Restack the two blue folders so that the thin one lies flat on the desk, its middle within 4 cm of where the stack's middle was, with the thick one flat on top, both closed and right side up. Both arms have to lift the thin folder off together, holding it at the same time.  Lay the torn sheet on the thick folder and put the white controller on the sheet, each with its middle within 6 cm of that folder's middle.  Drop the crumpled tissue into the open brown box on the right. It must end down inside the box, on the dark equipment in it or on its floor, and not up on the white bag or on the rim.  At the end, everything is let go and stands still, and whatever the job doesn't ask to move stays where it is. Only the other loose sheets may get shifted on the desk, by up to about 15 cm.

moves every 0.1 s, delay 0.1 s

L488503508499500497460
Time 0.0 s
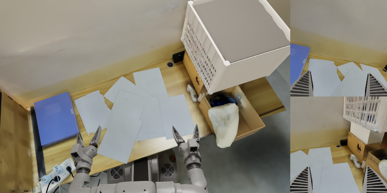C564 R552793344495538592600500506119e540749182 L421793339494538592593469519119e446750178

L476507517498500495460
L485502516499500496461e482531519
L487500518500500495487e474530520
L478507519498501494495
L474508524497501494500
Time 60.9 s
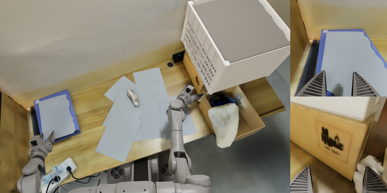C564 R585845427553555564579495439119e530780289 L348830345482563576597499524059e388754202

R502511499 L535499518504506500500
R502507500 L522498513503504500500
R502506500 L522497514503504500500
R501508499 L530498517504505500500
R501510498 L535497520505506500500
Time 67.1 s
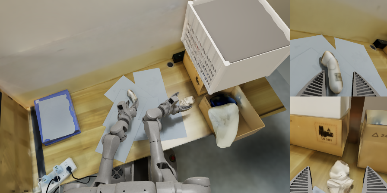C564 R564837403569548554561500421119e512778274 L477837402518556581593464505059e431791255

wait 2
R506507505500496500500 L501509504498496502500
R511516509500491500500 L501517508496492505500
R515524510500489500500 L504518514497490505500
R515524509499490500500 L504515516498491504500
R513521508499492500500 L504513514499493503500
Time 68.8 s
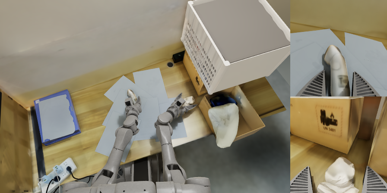C564 R573852411559548565574500433119e524784274 L477851412500562578595474520059e437789270

R500505504 L501502505
R500503503 L501500504
R500501502 L501499502
hold
hold
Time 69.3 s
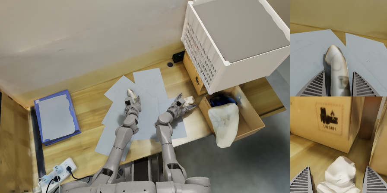C564 R574853411559548565574500433119e524784275 L477852414500562578595475520059e436788272

hold
hold
hold
hold
hold
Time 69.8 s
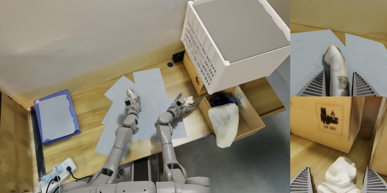C564 R573853412559548565574500433119e524784275 L477851414500562579594474521059e436788272

hold
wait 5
R500500500500500500495 L500500500499499500495
R500500500500500500495 L500500500499499500495
R500500500500500500490 L501500500500500501490
R500500500500500500490 L500501499500500501490
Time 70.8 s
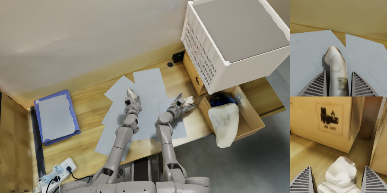C564 R573853412559548565574500433113e524784275 L477851414500562578594474521053e437788272

R500500500500500500490 L500501499500500500490
R500500500500500500490 L499500500500500500490
R500500500500500500490 L499500500500500500490
R500500500500500500490 L499500500500500500490
R500500500500500500490 L499500500500500500495
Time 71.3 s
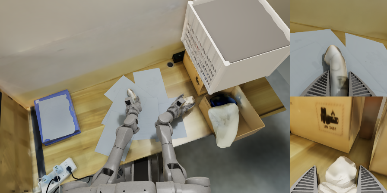C564 R573853412559548565574500433091e524784275 L478851414500562578594474521040e437788272

R500500500500500500490 L499500500500500500495
R500500500500500500490 L500500500500500500495
R500500500500500500490 L500500500500500500505
R500500500500500500490
R500500500500500500490
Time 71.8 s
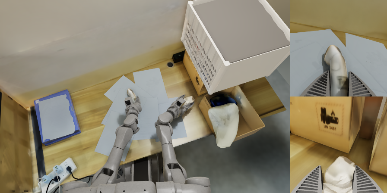C564 R573853412559548565574500433070e524784275 L477851414500562578594474521040e437788272

R500500500500500500490
R500500500500500500490
R500500500500500500490
R500500500500500500490
R500500500500500500495
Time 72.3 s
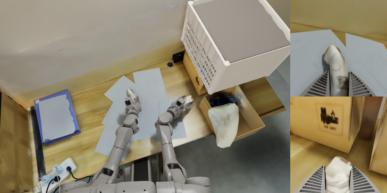C564 R573853412559548565574500433055e524784275 L477851414500562578594474521040e437788272

R500500500500500500495
R500500500500500500495 L496489495501502498500
R500500500500500500505 L493478491502505497500
R498489498 L480472485503506497500
R495478496 L470472481503507498500
